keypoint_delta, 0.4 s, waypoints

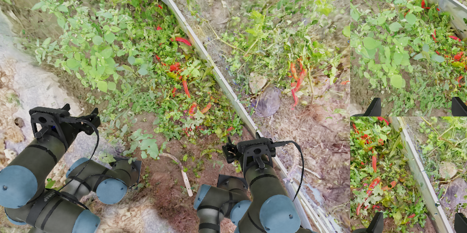R 205 692 -139, 1 91 40, 98 -9 20, 88. L -314 641 -40, 7 87 49, 99 0 -14, 87. Camera 1092, -3 99 -10, 100 3 0

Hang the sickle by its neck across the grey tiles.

R449555490507516432457500530
